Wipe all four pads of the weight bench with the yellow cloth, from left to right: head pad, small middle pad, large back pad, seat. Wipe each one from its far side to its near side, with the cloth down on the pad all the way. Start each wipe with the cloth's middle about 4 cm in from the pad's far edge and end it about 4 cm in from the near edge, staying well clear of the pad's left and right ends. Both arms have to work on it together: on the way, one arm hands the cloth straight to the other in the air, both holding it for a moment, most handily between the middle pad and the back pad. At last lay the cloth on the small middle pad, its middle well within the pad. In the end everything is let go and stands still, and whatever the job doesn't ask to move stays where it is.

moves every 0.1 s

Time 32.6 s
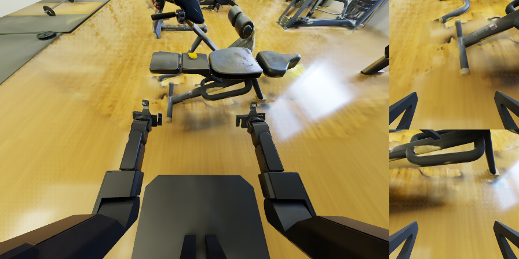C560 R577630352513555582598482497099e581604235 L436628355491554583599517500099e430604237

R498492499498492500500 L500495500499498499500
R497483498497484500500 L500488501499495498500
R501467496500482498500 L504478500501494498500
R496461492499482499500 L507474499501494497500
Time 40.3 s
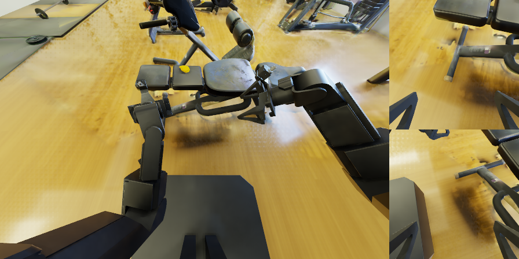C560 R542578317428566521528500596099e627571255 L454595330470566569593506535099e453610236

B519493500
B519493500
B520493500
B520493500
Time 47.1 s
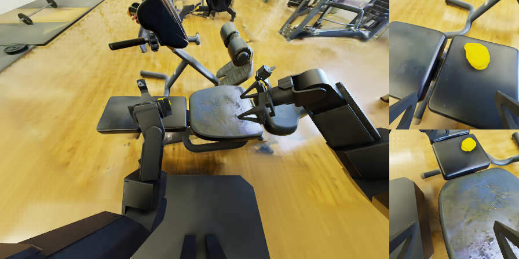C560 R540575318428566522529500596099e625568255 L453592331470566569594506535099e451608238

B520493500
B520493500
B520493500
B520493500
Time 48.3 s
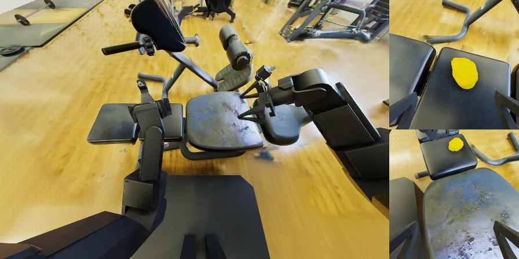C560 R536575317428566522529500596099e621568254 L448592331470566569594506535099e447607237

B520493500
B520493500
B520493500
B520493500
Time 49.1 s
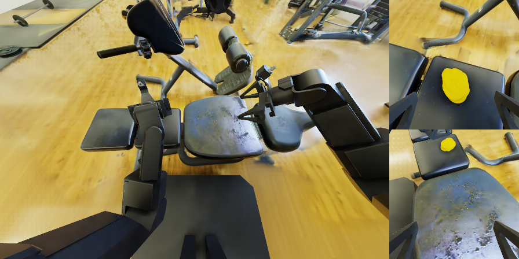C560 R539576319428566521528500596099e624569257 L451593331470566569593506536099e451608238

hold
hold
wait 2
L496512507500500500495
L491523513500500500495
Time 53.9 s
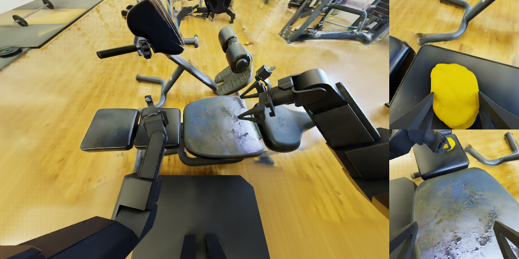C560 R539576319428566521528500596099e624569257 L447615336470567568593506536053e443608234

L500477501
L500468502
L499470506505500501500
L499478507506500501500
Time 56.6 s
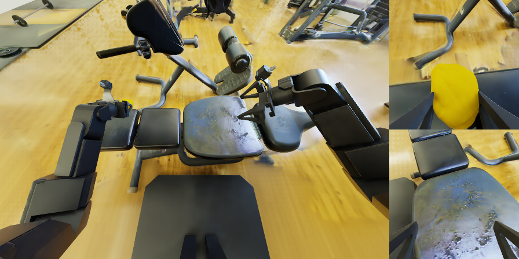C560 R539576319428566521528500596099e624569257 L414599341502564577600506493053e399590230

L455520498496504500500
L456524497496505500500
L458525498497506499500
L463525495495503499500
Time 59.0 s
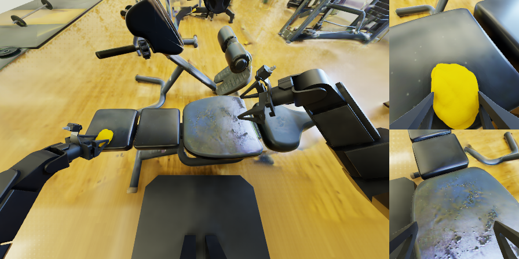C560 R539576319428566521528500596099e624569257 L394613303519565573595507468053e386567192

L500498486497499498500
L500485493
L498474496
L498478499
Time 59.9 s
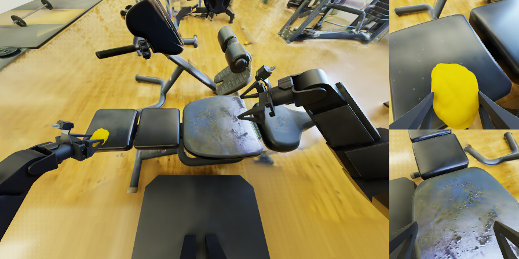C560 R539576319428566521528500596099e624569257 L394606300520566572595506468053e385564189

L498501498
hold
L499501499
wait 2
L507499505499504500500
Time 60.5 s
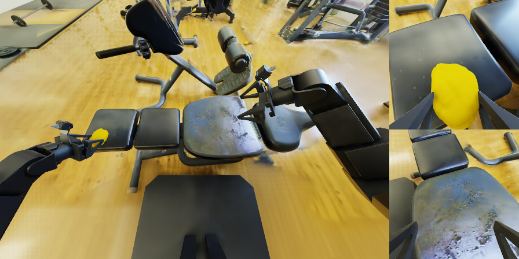C560 R539576319428566521528500596099e624569257 L394606300521567572595505468053e384564190

L514496511499508500500
L523494520500511501500
L526491528501510502500
Re504493502 L524494524500508501500
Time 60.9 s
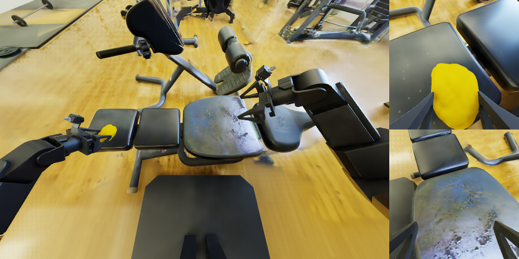C560 R539576319428566521528500596099e624569257 L402605305528568568591504458053e382564196

Re505492502 L526496522500508500500
L528496524500509501500
L529495527500509501500
R498499500 L527495527501508501500
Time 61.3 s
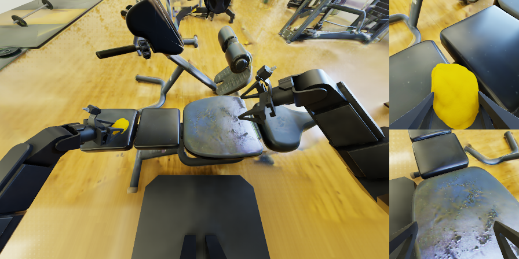C560 R539576319428567521528500596099e625567257 L415604315536568564585504447053e380568209

L527499526500508501500
L526502525499508501500
L527503526500507501500
L528506526500507500500
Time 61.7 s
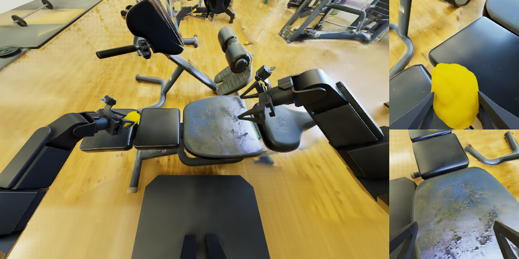C560 R539576319428567521528501596099e625567257 L425604324543569559579504438053e381572222

L530507525499508500500
L527508526499507501500
L526508526500507501500
L527510525499507500500
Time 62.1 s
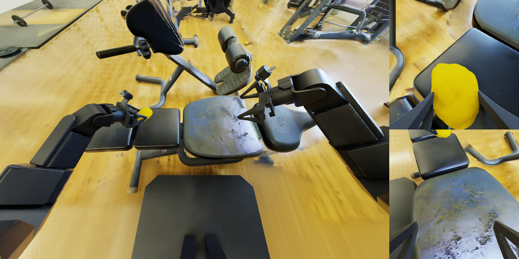C560 R539576319428567521528501596099e625567257 L437606333549569553571503430053e386576236

L526514525499507501500
L526515525499508501500
L521514520498506501500
L515517518499507501500
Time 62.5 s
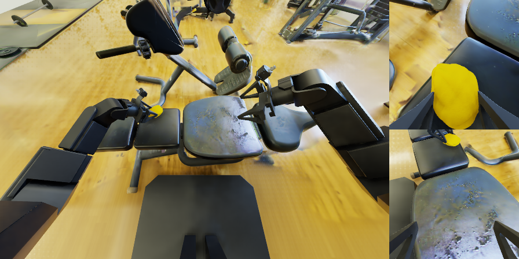C560 R539576319428567521528501596099e625567257 L447611341555569547563503422053e392579248

L514521515499510501500
Re503496501 L507522513498506502500
Re503496501 L504518509498503502500
L501512496
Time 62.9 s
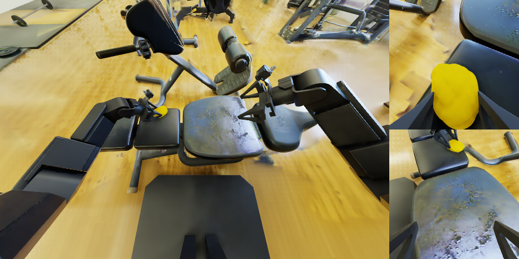C560 R539576319428567521528501596099e626566257 L450616345558569542556503417053e394579253

L500510488
L501508474
L501508461
L499509454498502502500
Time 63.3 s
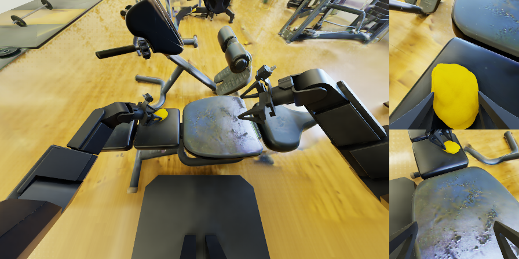C560 R539576319428567521528501596099e626566257 L451615337558568544557503418053e392580247

L498508455498502502500
L498509461498501502500
L499509461498501503500
L500509458498502503500
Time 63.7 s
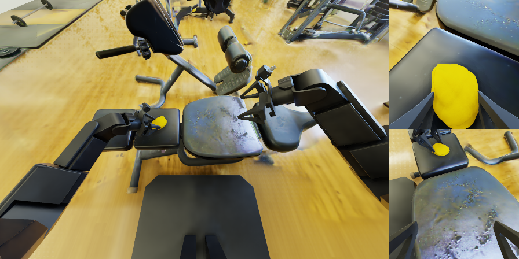C560 R539576319428567521528501596099e626566257 L452615324559568544558503418053e389580235

L499509464498502503500
L497509467498502503500
L497509465498501503500
L497509465498501503500
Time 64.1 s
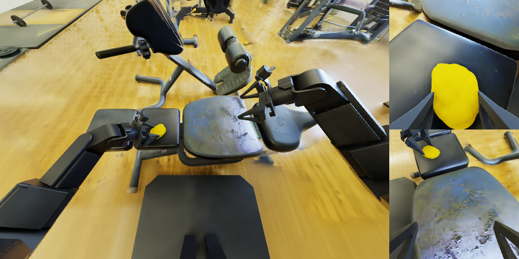C560 R539576319428567521528501596099e626566257 L452615312559568544557503418053e387578225

L498509469498502503500
L497509477498502503500
L497508481498501503500
R489502501500496500495 L497501488498501504500
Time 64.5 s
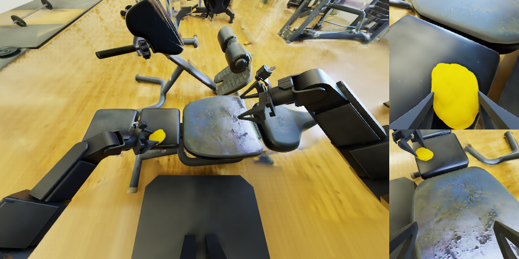C560 R539576319428567521528501596099e626566257 L453616306559568543557502418053e386577219

R479505502500492500495 L498494492498503503500
R468507504500491501495 L504484499499508501500
R465510505499492500500 L510476505500513501500
R472509504499494500500 L510475511503511501500
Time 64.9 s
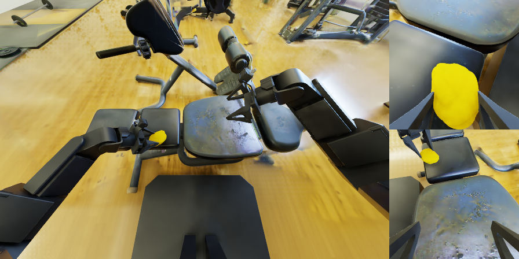C560 R526578319426566511515500599093e618569267 L455610304563570534548500412053e384574224

R473508505500494500500 L513476515503510501500
R473510505500494499500e481503521 L522480511500512500500
R471509505499494500500e480503522 L523479516502511500500
R471510503499493500500 L524481519501510499500
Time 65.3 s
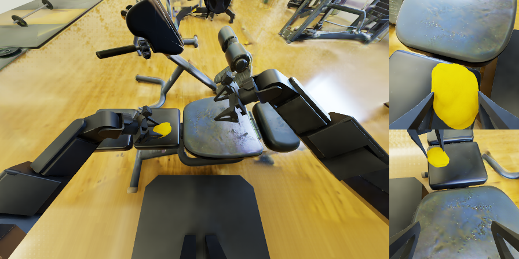C560 R516581320426567504506500600093e610571275 L463601309568569525534501406053e384573237

R470512504499494500500 L529487516500511499500
R470511504499494500500 L528488519501510499500
R470511503500494500500 L528488519500511499500
R471513504500495500500 L527491519499511499500
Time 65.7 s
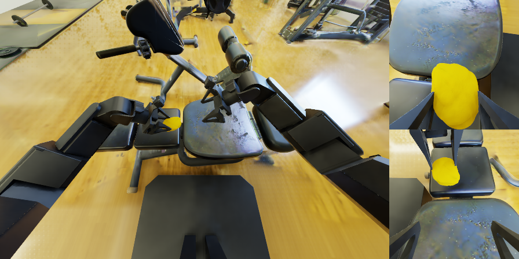C560 R504585320425567498496500600093e601574281 L474596314572568513518500402053e389575252

R472512502499495500500 L525492519500509499500
R477511502499497499500 L518496514500509500500
R482509503 L513498510499509500500
R485508502 L510499511499506500500
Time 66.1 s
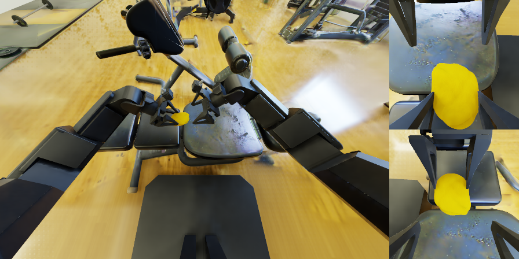C560 R495589321426567495492500600093e593576285 L481593318574567504505500400053e394574263

R487507501 L509499509500505500500
R490507500 L508500506500505500500
R492507500 L504500505
R493507500 L502499505
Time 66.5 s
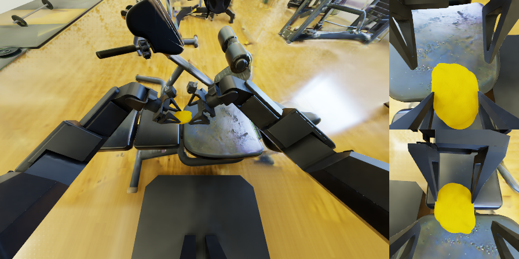C560 R492590321426567495492499600093e590577285 L483593320575567500500500400053e396573267

R492506499 L501500502
R492507499 L501500502
R492507498 L501500502
R495506499 L501500502
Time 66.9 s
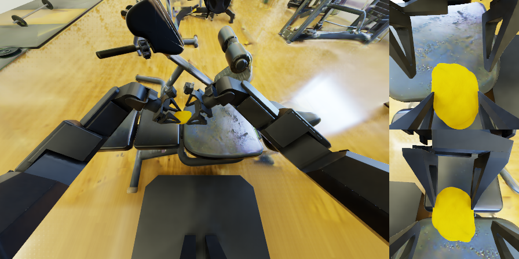C560 R489591321426567495492499600093e588578286 L483593320574567500500500400053e396573268

R497505498 L501499502
R499505499
R499505498
R499505499
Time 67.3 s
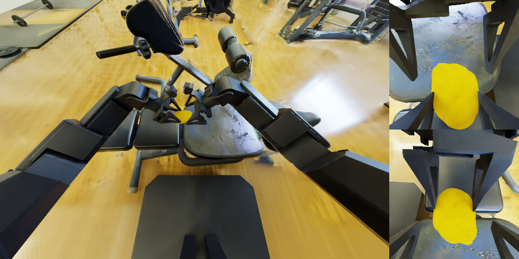C560 R489591321426567495492499600093e588578286 L483593320574567500500500400053e396573268

R499505498
R499504499
R499502499
hold
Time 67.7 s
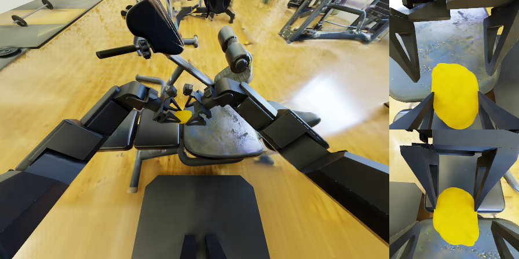C560 R489592321426567495493500600093e587578286 L483593320574567500500500400053e396573268

hold
R498502499500500500495
R495503498500500500495
R493504498499500500492
R493503498500500500492
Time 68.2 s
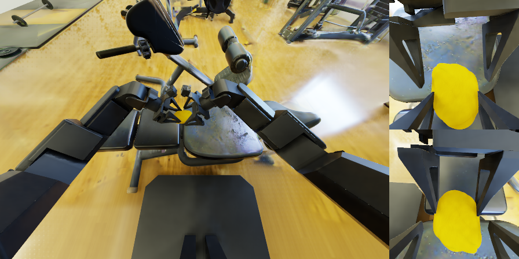C560 R487593321426567495493500600083e586579286 L483593320574567500500500400053e397573268

R495503499500500500492
R498501498499500501493
R499501499499500500495
hold
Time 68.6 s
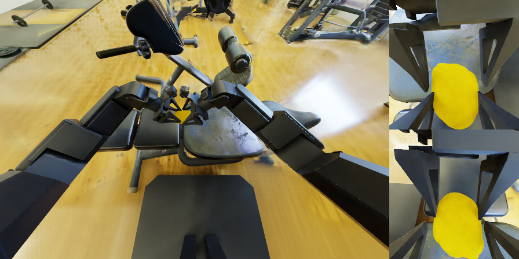C560 R486593320426567495493500600074e585580286 L483593320574567500500500400053e397573268

hold
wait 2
R500500500500500500495
R500500500500500500495
R500499500500500500492
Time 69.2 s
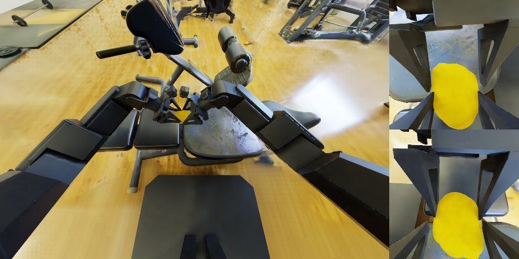C560 R486594320426567494493500600070e585580286 L483593320574567500500500400053e397573268

R500500501500500500492
R500499500501500500492
R500499500501500500492
R500498499500500501492
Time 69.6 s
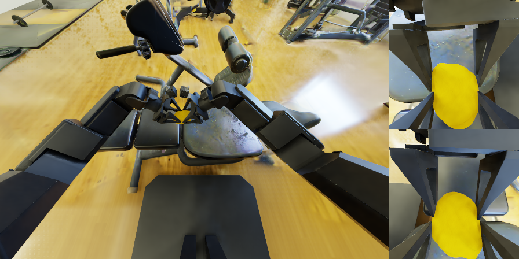C560 R486594320426567495493500600059e585580286 L483593320574567499500500400053e397573268

R500499500500500500492
R501500500500500500492
R500499500500500501492
R500500501500500500492
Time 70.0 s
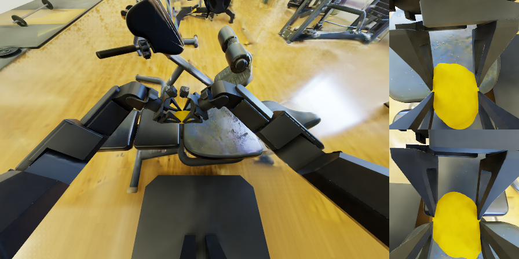C560 R486594320426567495493500600055e585580286 L483593320574567500500500400053e397573268

R501500500500500500495
R501500500500500500506
R500500500
hold
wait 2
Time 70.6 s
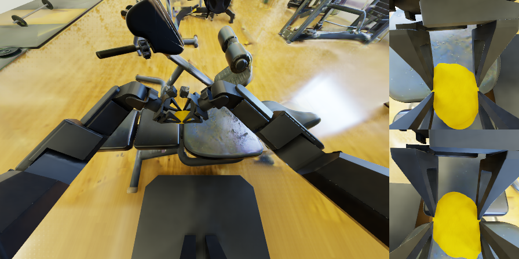C560 R486594320426567495493500600055e585580286 L483593320574567500500500400053e397573268

L500501500500500500528
L500501500500500500528
L500501500500499500516
hold
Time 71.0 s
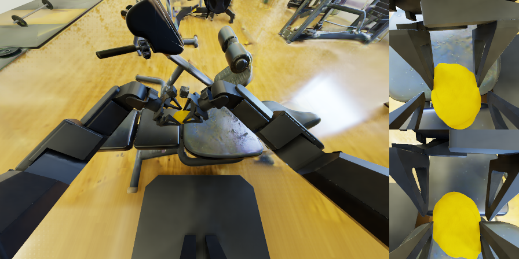C560 R486594320426567495493500600055e585580286 L483593320574567500500500400079e397573268

hold
hold
hold
R510500502501501500500 L492499500500500500520
R521500504 L484498500500500500521
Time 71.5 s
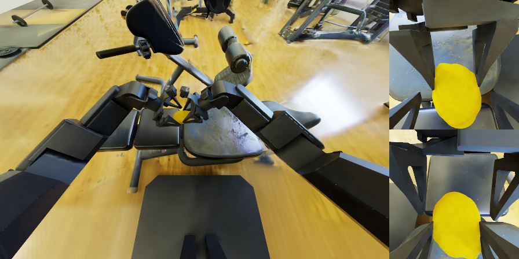C560 R487594320426567494492500600055e586580285 L483592320575566500499500400094e396572268

R532502512500508500500 L474498502500499501511
R536502519500514500500 L466499504
R530501515500512500500 L469500505
R526501517501511501500 L469500506499496501500
